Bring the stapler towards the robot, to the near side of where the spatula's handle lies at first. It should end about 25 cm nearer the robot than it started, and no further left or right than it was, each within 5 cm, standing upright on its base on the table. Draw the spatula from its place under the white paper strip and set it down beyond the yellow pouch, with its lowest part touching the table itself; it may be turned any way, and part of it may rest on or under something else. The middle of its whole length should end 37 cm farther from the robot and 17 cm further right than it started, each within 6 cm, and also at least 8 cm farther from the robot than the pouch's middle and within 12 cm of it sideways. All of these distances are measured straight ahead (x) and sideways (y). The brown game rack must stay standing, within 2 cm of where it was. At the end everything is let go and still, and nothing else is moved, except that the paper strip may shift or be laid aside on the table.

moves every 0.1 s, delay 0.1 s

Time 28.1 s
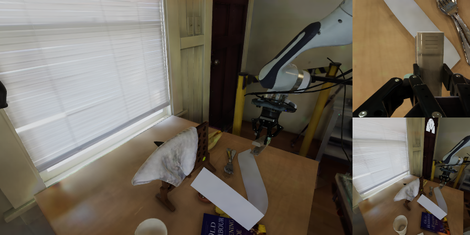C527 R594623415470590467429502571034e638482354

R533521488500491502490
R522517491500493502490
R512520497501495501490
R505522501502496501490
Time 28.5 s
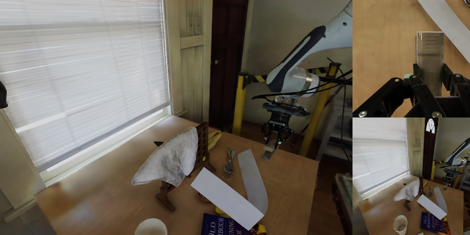C527 R602627411471589465426502567034e639482355

R502523503502497501490
R500523504502497502490
R498521504502498502490
R496517506502499503490
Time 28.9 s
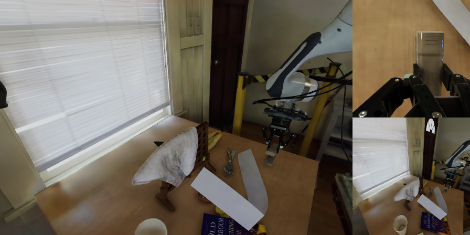C527 R604633410473589463424504565034e638484358

R494515507503499503490
R492513508503500504490
R492512508503500504490
R492512508502500504490
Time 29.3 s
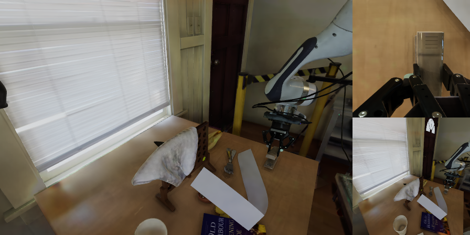C527 R604636409474589464424504565034e637485360

R493509508502500504490
R493507508502500504490
R493505508502500504490
R493503508502500504490
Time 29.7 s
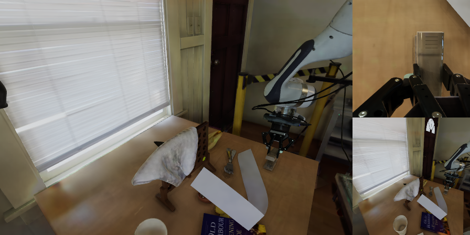C527 R604638409474589463424504564034e636486362

R493503508502500504490
R494503507502500503490
R496502504
R498502502
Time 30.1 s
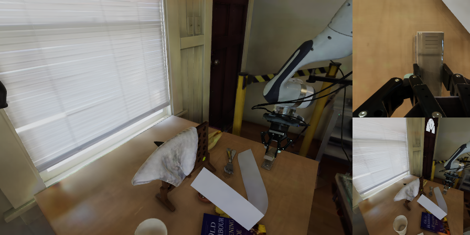C527 R603639411471589465424501564034e636487362

hold
hold
hold
hold
R501500499500500500524
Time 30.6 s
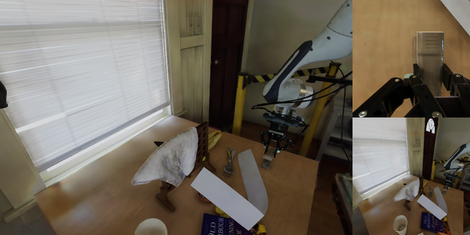C527 R602639412471589465423500564034e636487363

R501499499500500500524
R500498499500500500524
R500496499500500500516
R501477499500500500507
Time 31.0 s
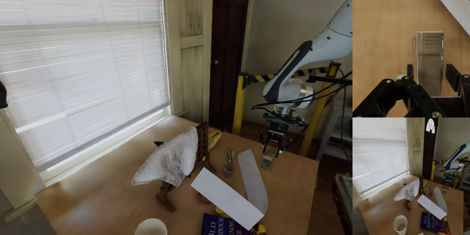C527 R602639412471589465423500564058e636486362

R501458499
R501438498
R503423495
R507437493
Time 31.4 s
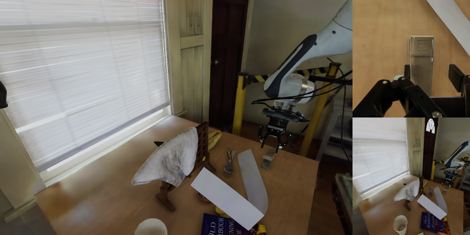C527 R600628414469589466423497564058e639483357

R509457490498501497500
R511479487497501496500
R512493485497501496500
R511498486496500496500
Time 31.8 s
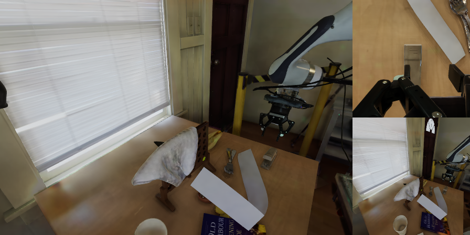C527 R600618415468589468424496565058e642479350

R511498487497500496500
R508496490498500497500
R504495494
R501495496
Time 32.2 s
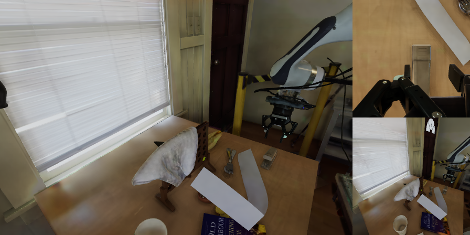C527 R603619412470589465424500565058e643479349

R499496498
R499498499
hold
hold
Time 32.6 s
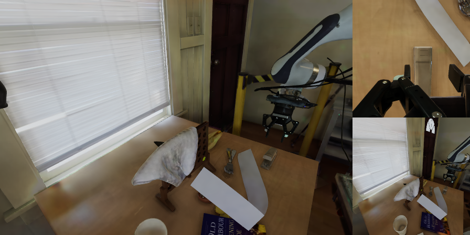C527 R602617411471589466424500565058e643478348

R500502501
R500502502
R500502502
R500502502
R500502502
R499502502
R499502502
R499502502
R499502502
R499501502
R499501502
R499500502
R499500502
R499500502
hold
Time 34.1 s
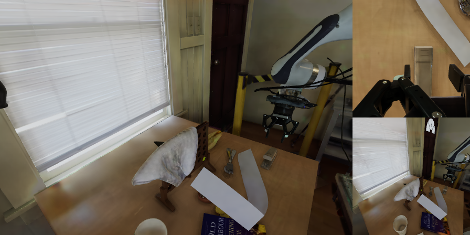C527 R603617411471589465424500565058e643478348

hold
hold
hold
hold
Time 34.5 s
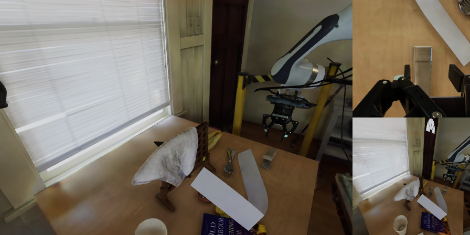C527 R603617411471589466424500565058e643478348

done
